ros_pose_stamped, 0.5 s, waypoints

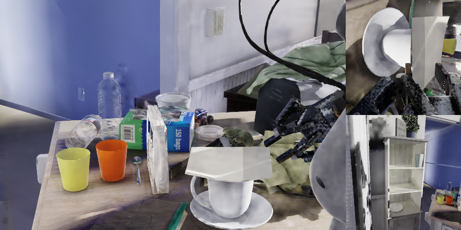R 215 -322 149, 74 28 -61, 57 22 79, 39. Camera -18 543 516, 45 -83 -32, -88 -47 0
pose: {position: {x: 0.2147, y: -0.3218, z: 0.1492}, orientation: {x: 0.508, y: 0.740, z: 0.362, w: 0.253}}
gripper: {position: 0.0390}

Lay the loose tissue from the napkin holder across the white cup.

pose: {position: {x: 0.1890, y: -0.3298, z: 0.2230}, orientation: {x: 0.510, y: 0.741, z: 0.361, w: 0.247}}
gripper: {position: 0.0871}
